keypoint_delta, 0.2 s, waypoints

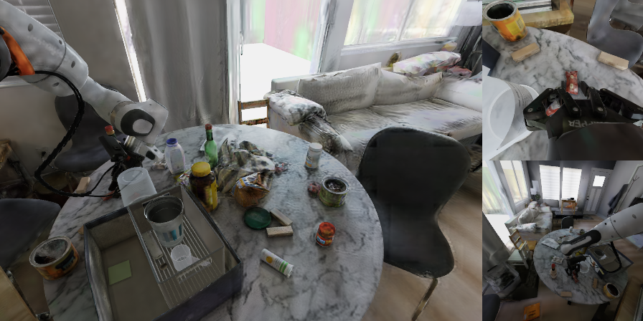R -444 571 603, -50 76 -42, -64 1 77, 45. Camera 584, 0 59 81, 100 0 0

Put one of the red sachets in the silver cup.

R497502496501503500497502508
